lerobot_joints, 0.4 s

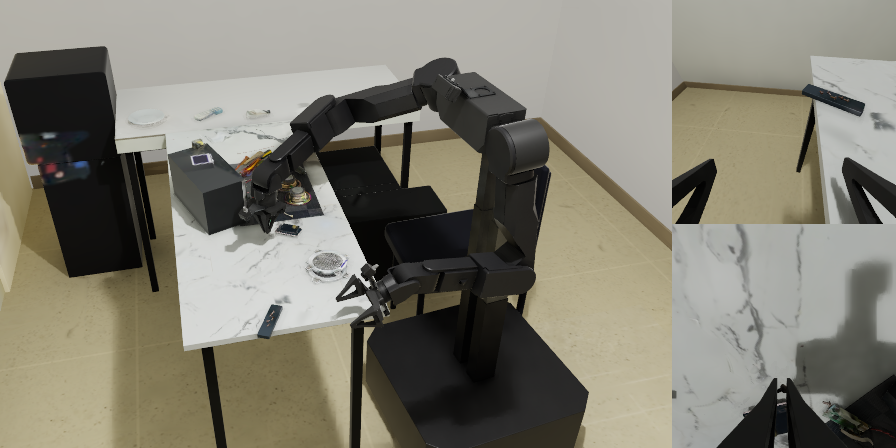R joints -63 32 78 -67 -71 -1 74, 541 -204 58, 6 5 -100, 55 -83 -1, 7. L joints -3 -4 2 104 6 -1 -32, 449 233 75, 94 0 -35, 1 -100 2, 99. Camera 905 1429 1213, -28 -78 -56, -94 34 0
{"right_j1.pos": -62.6, "right_j2.pos": 32.1, "right_j3.pos": 78.3, "right_j4.pos": -66.8, "right_j5.pos": -70.9, "right_j6.pos": -1.3, "right_j7.pos": 73.5, "right_grip.pos": 7, "left_j1.pos": -3.2, "left_j2.pos": -4.2, "left_j3.pos": 1.8, "left_j4.pos": 104.0, "left_j5.pos": 6.0, "left_j6.pos": -0.6, "left_j7.pos": -31.5, "left_grip.pos": 99}

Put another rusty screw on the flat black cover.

{"right_j1.pos": -63.5, "right_j2.pos": 27.3, "right_j3.pos": 78.6, "right_j4.pos": -67.6, "right_j5.pos": -70.2, "right_j6.pos": -5.0, "right_j7.pos": 71.0, "right_grip.pos": 0, "left_j1.pos": -3.3, "left_j2.pos": -4.4, "left_j3.pos": 2.0, "left_j4.pos": 104.0, "left_j5.pos": 6.3, "left_j6.pos": -0.8, "left_j7.pos": -31.3, "left_grip.pos": 99}
